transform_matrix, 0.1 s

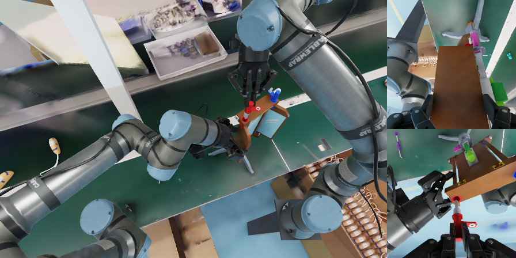R 266 -113 505, -56 -3 -83, 10 -100 -3, 14. L 226 -113 329, 17 -67 -72, 97 25 0, 80. Camera -80 39 1008, 46 1 -89, -1 -100 -2
right matrix: 0.826 0.095 -0.555 0.266 0.093 -0.995 -0.032 -0.113 -0.555 -0.025 -0.831 0.505; gripper: 0.014
left matrix: -0.180 0.968 0.173 0.226 0.698 0.250 -0.671 -0.113 -0.693 0.000 -0.721 0.329; gripper: 0.080

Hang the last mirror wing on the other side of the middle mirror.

right matrix: 0.827 0.098 -0.553 0.266 0.097 -0.995 -0.031 -0.114 -0.553 -0.028 -0.833 0.497; gripper: 0.000
left matrix: -0.181 0.968 0.172 0.225 0.698 0.250 -0.672 -0.113 -0.693 -0.002 -0.721 0.329; gripper: 0.040
